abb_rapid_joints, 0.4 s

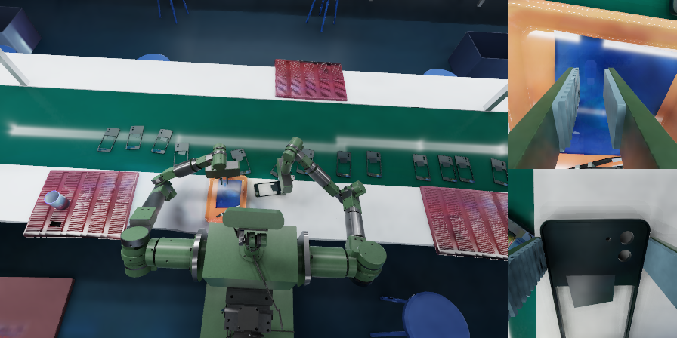R joints 160 -82 -140 -87 64 124 143, 424 -135 16, 0 -1 -100, -98 -19 1, 74. L joints -140 -84 152 -109 -55 120 -92, 421 151 42, -1 0 -100, 14 -99 0, 19. Camera -193 2 1247, 50 1 -87, 5 -100 2
T_ROB_R: MoveAbsJ [159.8,-82.2,-140.1,-87.1,63.9,123.5,143.5], vmax, fine, tool0;
T_ROB_R: g_MoveTo 74.0;
T_ROB_L: MoveAbsJ [-139.8,-84.4,151.8,-109.3,-55.0,120.2,-91.7], vmax, fine, tool0;
T_ROB_L: g_MoveTo 19.2;

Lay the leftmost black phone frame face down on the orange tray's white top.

T_ROB_R: MoveAbsJ [163.4,-80.7,-134.6,-90.9,66.2,122.1,141.1], vmax, fine, tool0;
T_ROB_R: g_MoveTo 57.5;
T_ROB_L: MoveAbsJ [-144.4,-81.8,142.6,-107.7,-65.7,114.8,-87.8], vmax, fine, tool0;
T_ROB_L: g_MoveTo 76.2;
